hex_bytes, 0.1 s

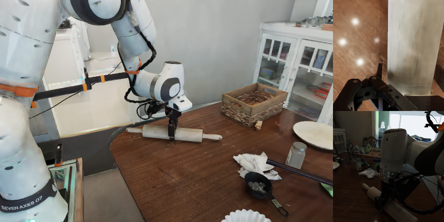R 27 558 785, 0 100 0, 17 -1 99, 75. Camera 573, 0 48 88, 100 1 0

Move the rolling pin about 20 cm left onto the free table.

802807756800800800009
